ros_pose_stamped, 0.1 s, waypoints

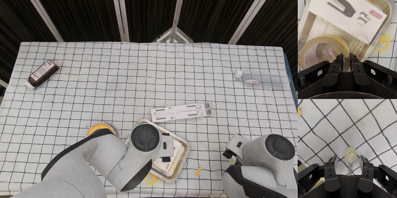R 295 -362 37, -8 -9 -99, 80 -60 -1, 45. L 315 5 66, -1 0 -100, -100 -6 1, 12. Camera 241 0 858, 36 1 -93, 6 -100 1
right_pose: {position: {x: 0.2950, y: -0.3616, z: 0.0373}, orientation: {x: 0.893, y: 0.446, z: -0.058, w: 0.021}}
right_gripper: {position: 0.0454}
left_pose: {position: {x: 0.3150, y: 0.0054, z: 0.0660}, orientation: {x: 0.729, y: -0.684, z: -0.003, w: 0.006}}
left_gripper: {position: 0.0121}

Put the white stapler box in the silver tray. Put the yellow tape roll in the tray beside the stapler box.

right_pose: {position: {x: 0.2961, y: -0.3653, z: 0.0284}, orientation: {x: 0.893, y: 0.445, z: -0.060, w: 0.029}}
left_pose: {position: {x: 0.3171, y: 0.0027, z: 0.0523}, orientation: {x: 0.729, y: -0.684, z: 0.003, w: 0.003}}
left_gripper: {position: 0.0000}
